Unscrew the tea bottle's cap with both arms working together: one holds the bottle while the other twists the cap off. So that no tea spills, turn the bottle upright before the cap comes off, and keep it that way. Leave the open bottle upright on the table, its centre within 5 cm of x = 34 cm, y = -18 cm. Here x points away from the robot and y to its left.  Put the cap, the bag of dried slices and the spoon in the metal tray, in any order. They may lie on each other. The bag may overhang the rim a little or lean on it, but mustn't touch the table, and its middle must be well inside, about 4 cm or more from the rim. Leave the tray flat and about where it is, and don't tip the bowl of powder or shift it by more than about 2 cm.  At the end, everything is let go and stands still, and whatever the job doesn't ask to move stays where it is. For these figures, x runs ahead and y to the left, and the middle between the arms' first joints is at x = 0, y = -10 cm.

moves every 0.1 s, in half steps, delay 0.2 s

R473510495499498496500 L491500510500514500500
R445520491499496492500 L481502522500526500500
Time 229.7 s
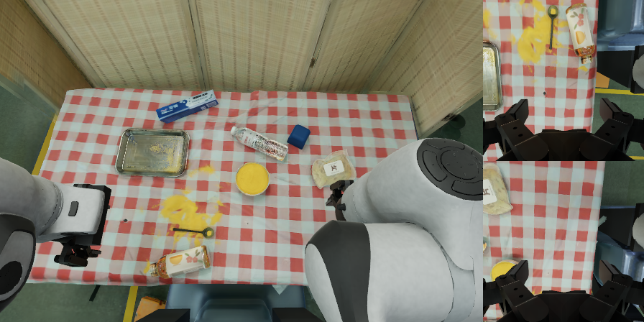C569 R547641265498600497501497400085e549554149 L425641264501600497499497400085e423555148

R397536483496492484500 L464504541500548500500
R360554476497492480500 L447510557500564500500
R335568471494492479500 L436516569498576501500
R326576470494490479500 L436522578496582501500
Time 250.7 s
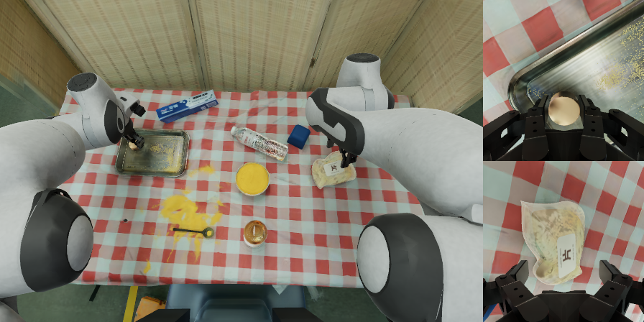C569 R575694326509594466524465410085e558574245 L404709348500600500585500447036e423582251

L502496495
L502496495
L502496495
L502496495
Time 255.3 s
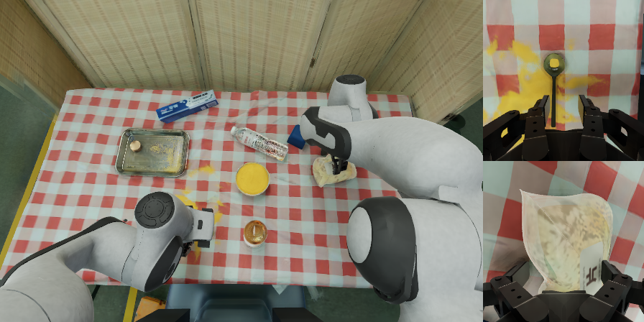C569 R575713327509594467525466410085e560583251 L461699267501600497493498400035e431548201

R500506500 L507508525505508502500
R500506500 L506508521504504500500
R500506500 L505508518
R500506500 L502506512
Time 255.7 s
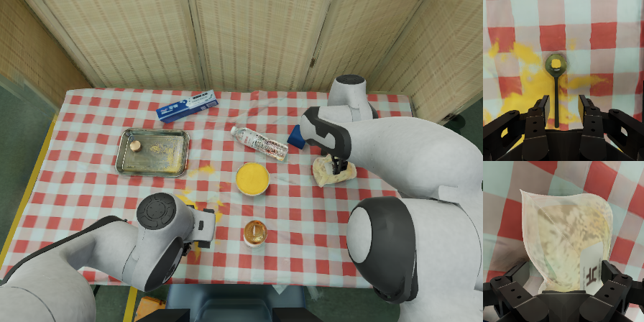C569 R575713327509594467525465410085e560583252 L461699268500600499490499401035e431549202

R500506500 L500504506
R500506500
R500506500
R500506500 L501496497
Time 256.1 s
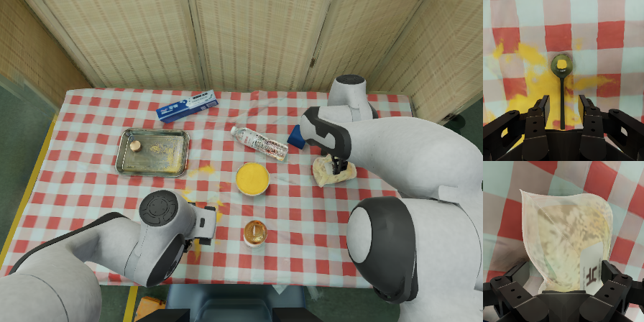C569 R575713327509594467525465410085e560583252 L461701271500600500489500401035e432549205

R500506500 L501496497
R500506500 L499496498
R500506500 L499496498
R500506500 L499496498
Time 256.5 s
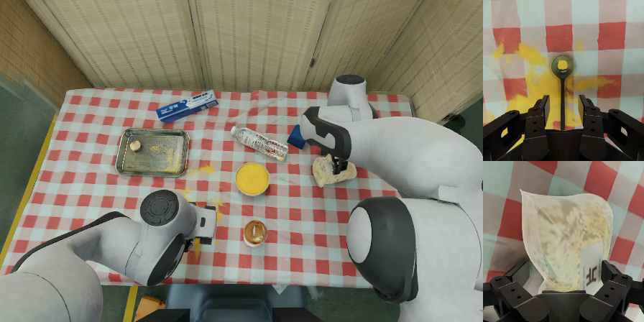C569 R575713327509594467525465410085e560583252 L462701271500600500490500401035e432550205

R500506500 L499496498
R500506500 L499496498
R500506500 L499496498
R500506500 L499496498
R499506498 L499496498
R499506498 L499496498
R499506498 L499496498
R499506498 L499496498
R499506498 L499496496
R499506498 L499498496
R499506498 L498500494
R499506498 L498500494
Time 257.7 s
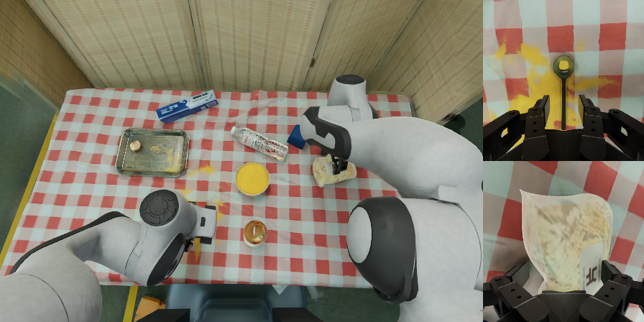C569 R575713327509594467525465410085e560583252 L462700271501600500490501401035e432549205

R499506498 L498500494
R499506498 L499500496
R499506498
R499506498
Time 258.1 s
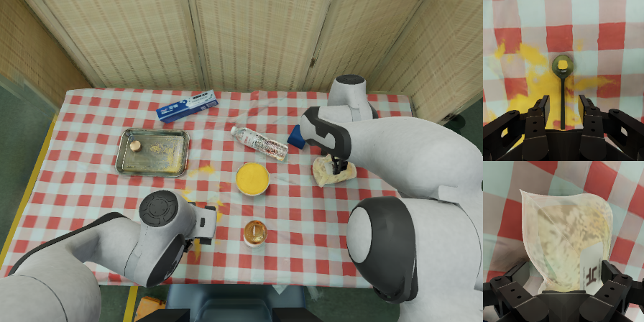C569 R575713327509594467525465410085e560583252 L462700271500600500490500401035e432549205

R499506498
R499506498
R499506498500498500460 L501522502
R499506498500498500460 L501546504498502501500
R499506498500498500460 L501564504
R499510492498500501460 L503582507
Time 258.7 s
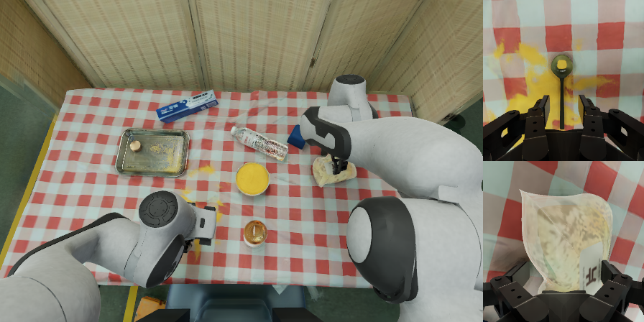C569 R575713327509594467525466410078e560583252 L461700270500600500490500401035e432549205

R499520485499500503460 L503580507
R499520485499500503460 L502572510
R499520485499500503460 L501552515
R499522485 L503536520
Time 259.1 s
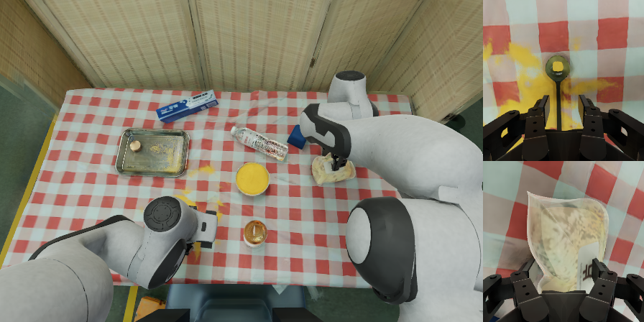C569 R575711329510594467526466410063e559583251 L461707269500600500489500401035e434551211

R499520485 L506524521
R499520485 L506518521
R499520485 L505518519502500499465
R499520485 L505518519502500499465
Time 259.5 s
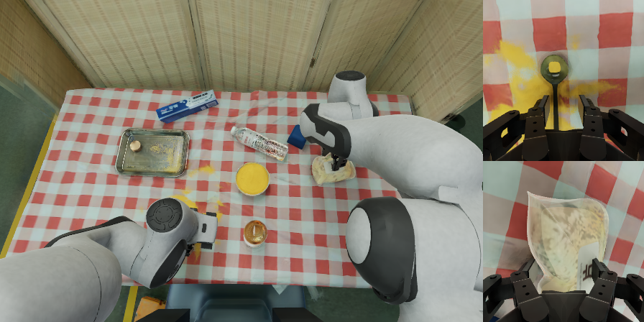C569 R576711329510594467526466410063e559583251 L461710268500600499489499401035e435553215

R499520485 L504518516500500500466
R499520485 L504516511500500500480
R499520485 L504512505500500500494
R499520485 L505506502
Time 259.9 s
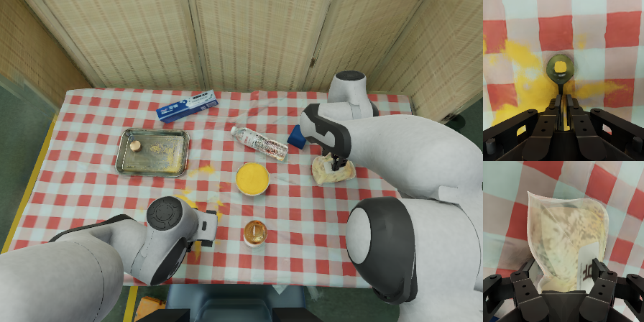C569 R576711329510594467525466410063e559583251 L461711270500600500489500401004e436554216

R499520485 L501506497
R499520485 L501506497
R499520485 L501506497
R499522485 L501506497
R499522485 L501506497
R498522484 L501506497
R499522485 L501506497
R498522484 L501506497
R498522484 L501506497
R498522484 L501506497
R496522484 L499478498
R496522484 L498450501
R496522484 L476422522498514501499
R496522484 L454394543498528501499
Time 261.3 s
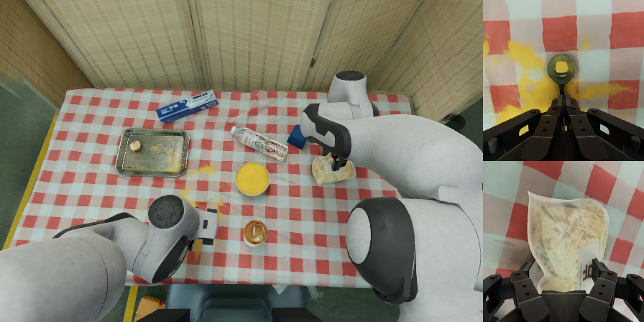C569 R576711329510594467525466410063e559583251 L462712271500600500489500401001e436554217

R496522484 L418392576500548500499
R496522484 L388402600501560497499
R496522484 L371424611499566498499
R496522484 L370442614497570497499
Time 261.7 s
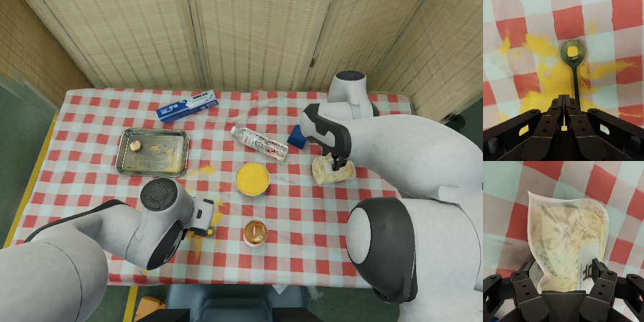C569 R576711329510594467525466410063e559583251 L456702280499600500474500404001e432552212

R496522484 L379458615497572497499
R496522484 L387470618496572495499
R496522484 L393486622494574496499
R496522484 L394496626493574494499
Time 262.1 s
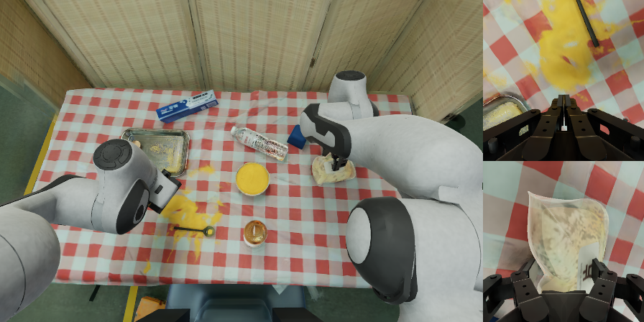C569 R576711329510594467525466410063e559583251 L435693298497600502442500419001e427552213

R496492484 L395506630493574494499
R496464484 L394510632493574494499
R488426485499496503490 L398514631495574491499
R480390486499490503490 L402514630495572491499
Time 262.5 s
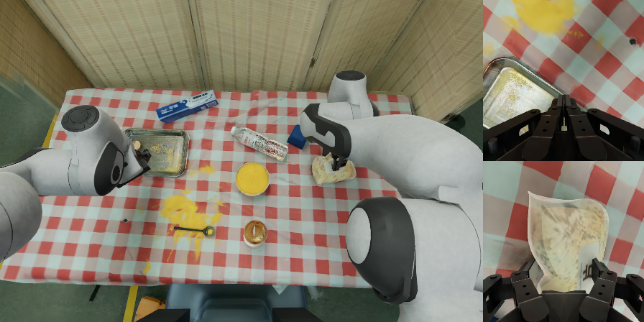C569 R576711329510594467525466410063e559582251 L416692317496600502416498446001e422557224

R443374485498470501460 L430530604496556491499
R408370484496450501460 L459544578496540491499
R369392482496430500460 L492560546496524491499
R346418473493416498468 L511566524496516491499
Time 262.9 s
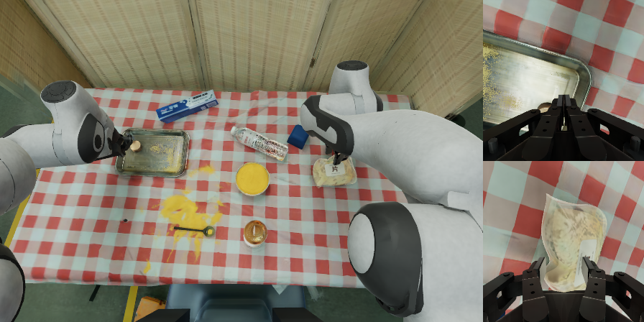C569 R574701330513594468530466411038e557579249 L398697334496600501403496476001e416567238

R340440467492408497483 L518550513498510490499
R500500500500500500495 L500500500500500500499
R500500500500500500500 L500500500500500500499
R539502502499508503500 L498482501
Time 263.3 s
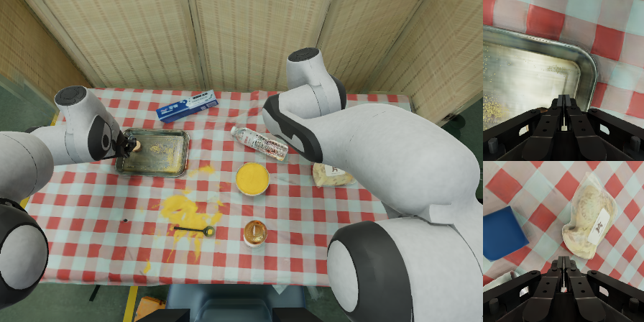C569 R552691333526593474558464427001e549574245 L398710336497600498402496482001e414575245

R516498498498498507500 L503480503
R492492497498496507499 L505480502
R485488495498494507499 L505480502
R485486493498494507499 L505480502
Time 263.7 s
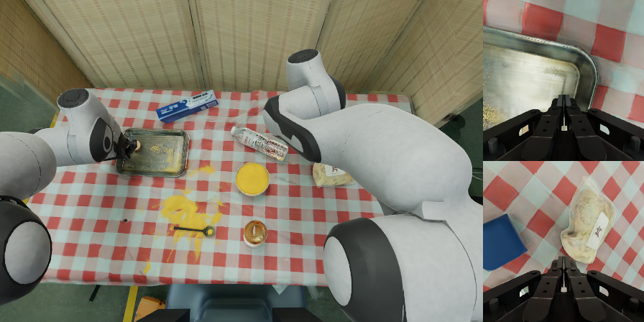C569 R557693334527593474554463424001e549575246 L397711336496600497402496482001e414576246

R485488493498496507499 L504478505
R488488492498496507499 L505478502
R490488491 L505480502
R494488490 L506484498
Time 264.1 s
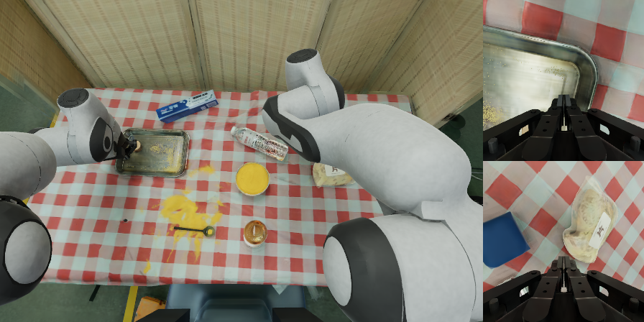C569 R556693334527593474556463425001e549575246 L397711337496600498402496482001e414576246

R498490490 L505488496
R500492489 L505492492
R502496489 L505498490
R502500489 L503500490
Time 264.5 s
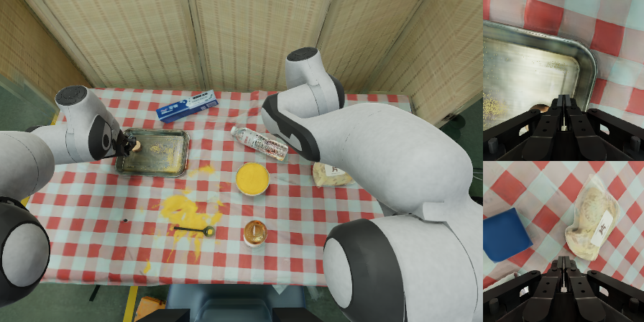C569 R554692335525593474557464426001e549574246 L397709338496600499402496482001e414575246

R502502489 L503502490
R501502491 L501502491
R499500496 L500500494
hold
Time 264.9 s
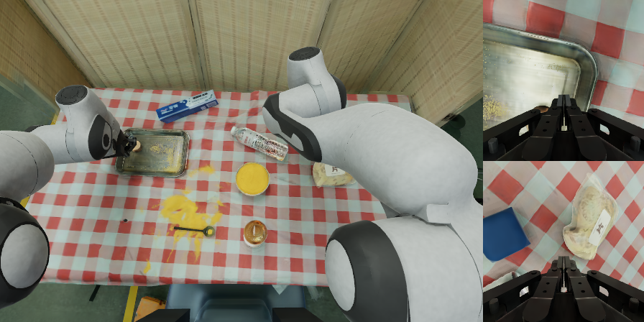C569 R555691334525593474557464426001e549574245 L397709337496600498402496483001e414575246

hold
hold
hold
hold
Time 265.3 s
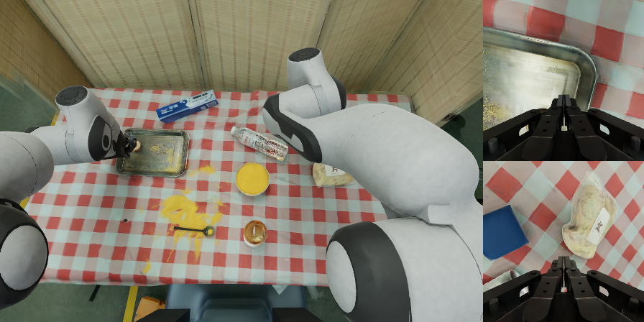C569 R555691333524593474557464426001e549573245 L398709336496600498402496482001e414575245

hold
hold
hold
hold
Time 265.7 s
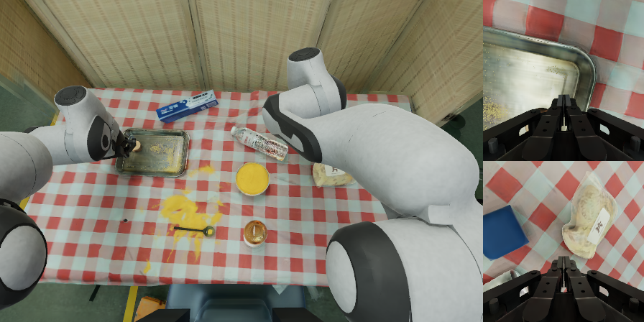C569 R555691333524593474557464426001e549573245 L397709336496600498402496482001e414575245

R512498498500510500540 L503476501
R523494493500518500540 L504450500
R539488489500530500540 L518428485500490500535
R551484487500536500540 L531416469500482500535
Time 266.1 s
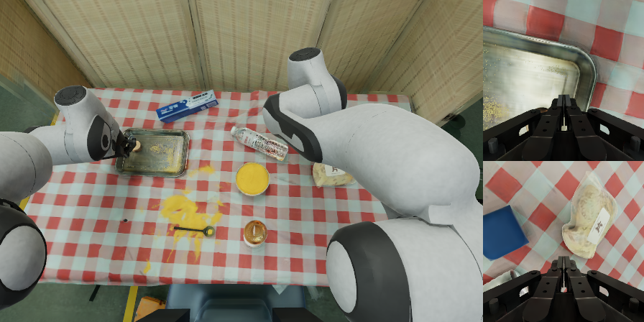C569 R555691333524593473556464426008e549573245 L397708336496600498402496482001e414574244

R547482489500534500540 L536424460499480498534
R545484489501536497540 L549444443499474498522
R543486488501538497534 L562462432499470498511
R536488488499536498522 L564480433499468498500
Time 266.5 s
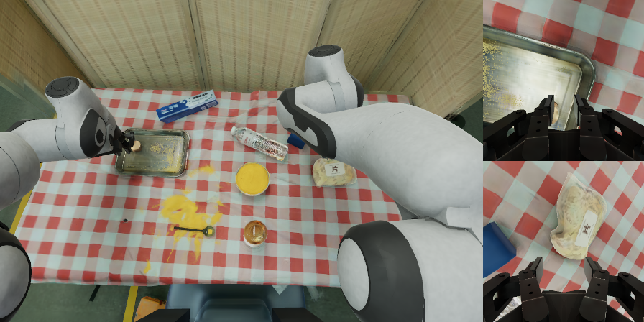C569 R562690331518594470546465418057e552573244 L400697334497600499403497475030e415568239

R540492487499536498509 L570484431499466498500
R542492486499538498500 L569484433502464499500
R541494489499534498500 L561484440504466499500
R539504489500534500500 L560482439504466500500
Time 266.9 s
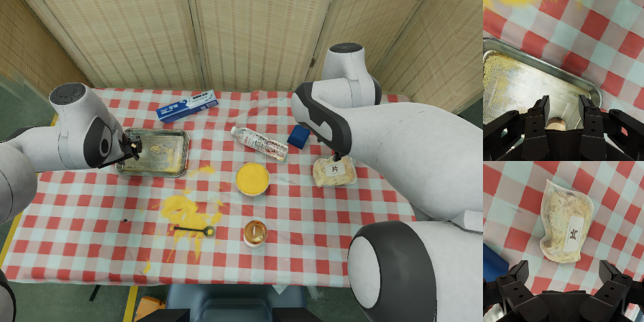C569 R568688329512594468532466412085e555572243 L409694325498600497409497460036e419562232

R535514491500532500500 L561482436504464500500
R529518493499528498500 L557482442504466499500
R519532495499522498500 L561484440504464499500
R510546498499514496500 L562484438504462499500
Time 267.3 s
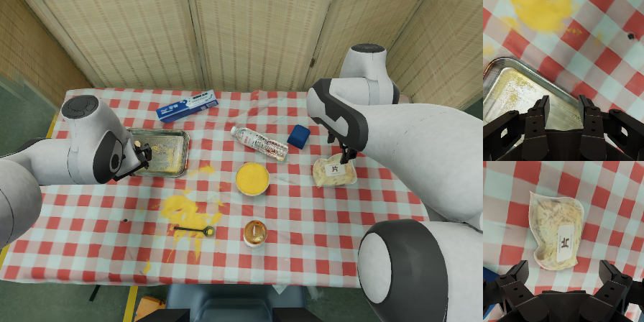C569 R574688327506594467518466408085e558572243 L419692315498600496417496444036e422557225

R503552503499510496500 L558488444504466499500
R501546508500508496500 L561490442506464498500
R502534510501506497500 L565490439506462498500
R502524510501506497500 L560492445506466498500
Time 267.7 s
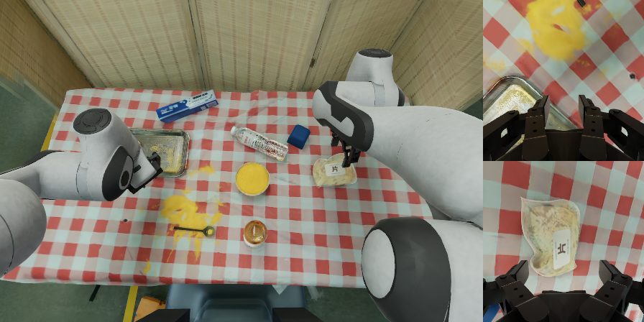C569 R576691325504594465513465407085e559572243 L428691306498600496428496430036e425554218

R502516510501504497500 L565494441506466498500
R502514512503504497500 L569494439506464498500
R502514512502504495500 L565494445504466499500
R502514510 L566496443504466499500
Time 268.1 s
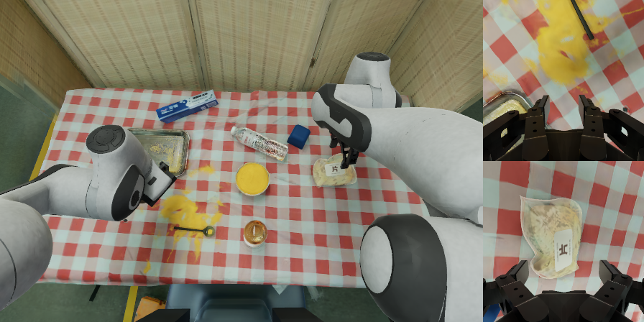C569 R576693325503594465513465407085e559573244 L436691297499600497442497419036e426551212

R500512506 L568498442506464498500
R500508504 L564500448506466498500
R500504504 L567500445505464496500
R500498506 L570500441505464496500
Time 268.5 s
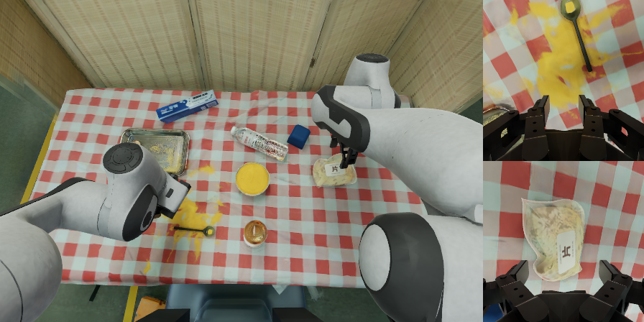C569 R576695326504594466510466407085e559574245 L445692288498600498457497410036e428550207

R502496506 L564500448505466496500
R504496505 L561506451505470496500
R503498503 L553510459503474497500
L547512465503476497500
